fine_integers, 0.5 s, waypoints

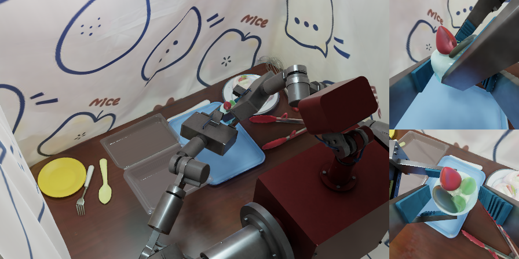R 485 -109 169, 52 25 -82, 44 -90 0, 74. L 486 -96 152, 43 -87 -26, -90 -44 0, 59. Camera -305 516 1274, 54 -34 -77, -53 -85 0
48499,-10903,16858,-27977,-6408,-8863,7366,48593,-9649,15180,17659,-11016,13615,5901

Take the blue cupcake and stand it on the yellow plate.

45777,-12245,20940,-26776,-6175,-11206,7392,48520,-9576,15097,17648,-10985,13655,5512
